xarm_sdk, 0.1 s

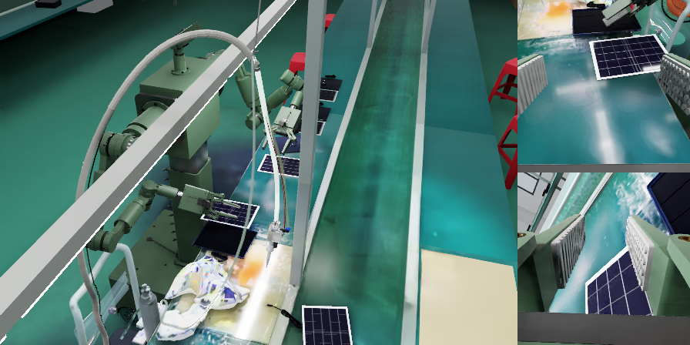R 273 -163 71, 89 30 -34, -10 -60 -80, 33. L 330 129 188, -12 -86 -49, -99 14 0, 84. Camera 865 -1539 1277, -28 78 -56, 94 34 0
right.set_servo_cartesian([272.6, -163.1, 71.4, -112.9, -30.2, -59.4])
right.set_gripper_position(332)
left.set_servo_cartesian([330.1, 128.7, 187.9, 179.9, -60.9, -97.8])
left.set_gripper_position(835)

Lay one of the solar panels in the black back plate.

right.set_servo_cartesian([212.4, -152.2, 65.6, -107.7, -20.2, -67.1])
right.set_gripper_position(357)
left.set_servo_cartesian([330.2, 128.7, 187.7, 180.0, -60.9, -97.9])
left.set_gripper_position(848)
